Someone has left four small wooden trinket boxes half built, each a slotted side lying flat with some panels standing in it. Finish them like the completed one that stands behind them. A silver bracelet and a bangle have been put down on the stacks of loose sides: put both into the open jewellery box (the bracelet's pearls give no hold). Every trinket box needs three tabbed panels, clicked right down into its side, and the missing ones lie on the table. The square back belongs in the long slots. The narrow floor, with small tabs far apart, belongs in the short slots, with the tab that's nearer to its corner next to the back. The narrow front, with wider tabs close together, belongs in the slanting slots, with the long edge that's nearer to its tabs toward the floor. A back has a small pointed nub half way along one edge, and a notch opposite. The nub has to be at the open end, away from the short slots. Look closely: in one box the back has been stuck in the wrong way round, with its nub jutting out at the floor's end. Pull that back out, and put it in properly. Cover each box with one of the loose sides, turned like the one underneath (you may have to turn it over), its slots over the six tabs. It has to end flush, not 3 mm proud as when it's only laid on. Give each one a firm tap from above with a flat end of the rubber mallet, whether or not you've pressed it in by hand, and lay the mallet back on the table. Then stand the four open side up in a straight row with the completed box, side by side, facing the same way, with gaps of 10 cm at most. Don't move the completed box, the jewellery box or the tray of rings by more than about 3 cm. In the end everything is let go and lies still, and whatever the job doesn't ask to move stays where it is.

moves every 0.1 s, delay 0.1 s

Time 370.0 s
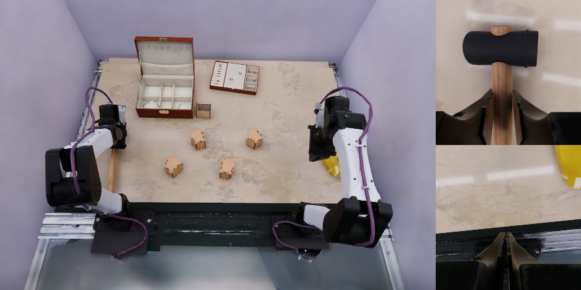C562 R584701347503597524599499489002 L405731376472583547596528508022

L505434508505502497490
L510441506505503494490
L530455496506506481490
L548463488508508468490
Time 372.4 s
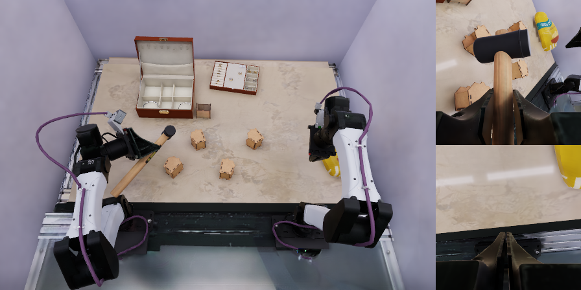C562 R584701347503597524599499489002 L456697358576528559557428461023

L503491497504503499490
L503493497503503498490
L503494498502503498490
L503495498502503498490
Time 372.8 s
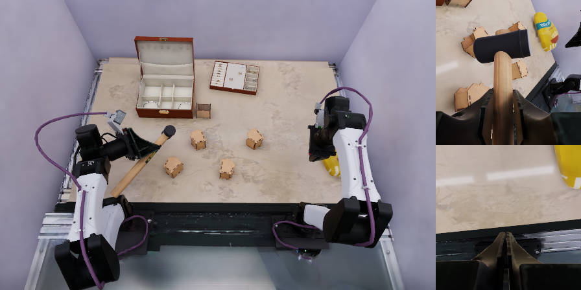C562 R584701347503597524599499489002 L456696357576527559557429459023

L502496499
L501497500
L500498501
hold
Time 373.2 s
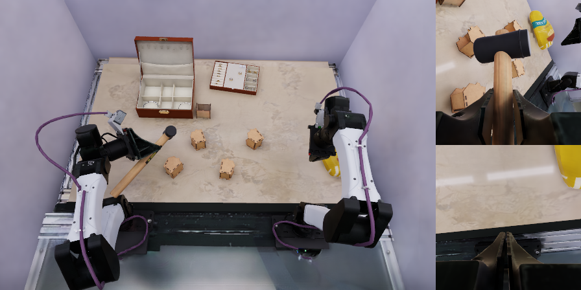C562 R584701347503597524599499489002 L457695356578525557555428457023

hold
hold
hold
hold
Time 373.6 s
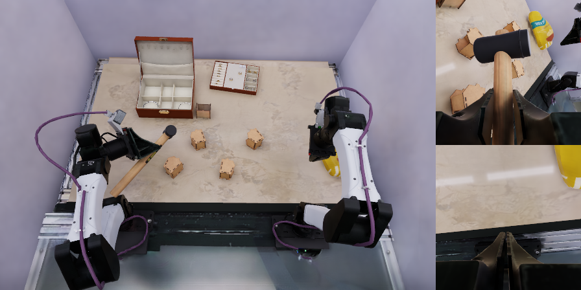C562 R584701347503597524599499489002 L457694357578524557555429456023

L499498508500499501490
L498495516502498501490
L498492525503498502490
L498490531504498503490
L496490539511499509490
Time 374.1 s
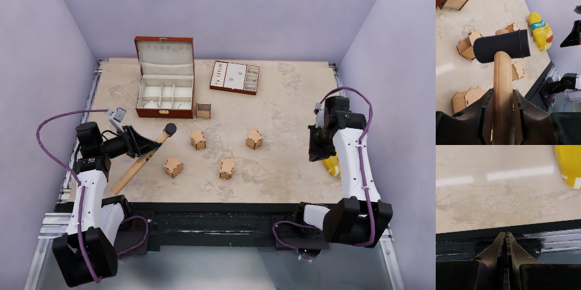C562 R584701347503597524599499489002 L457695359579524557553428457023

L493492546517499514490
L485505551528502525490
L479517554538505535490
L472528543544509542490
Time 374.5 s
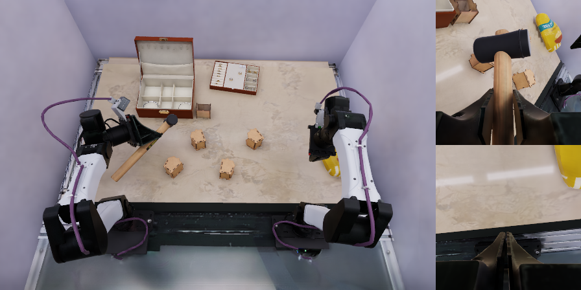C562 R584701347503597524599499489002 L456696370578527556558437449023

L468534531546512546490
L464533512545513545490
L460533498542513543490
L462541492532507535490
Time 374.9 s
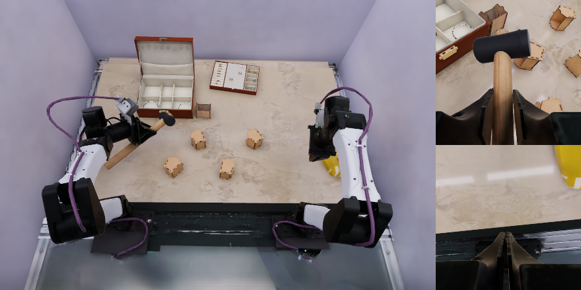C562 R584701347503597524599499489002 L448705378574531559565486426023

L469545489524505527490
L483541493514503516490
L490534499508501509490
L496525502505500505490
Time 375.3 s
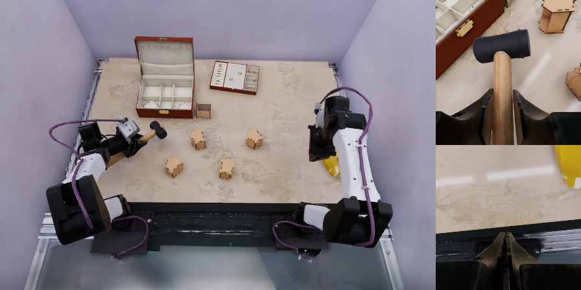C562 R584701347503597524599499489002 L439718375569536563563514424023

L498519501503500503490
L499514499501500503490
L499512498500500502490
L499510497
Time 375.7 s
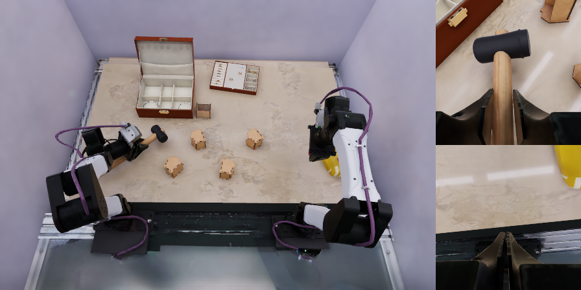C562 R584701347503597524599499489002 L439723375569536563563515423023

L498508497
L499506497
L499505498
L499505498
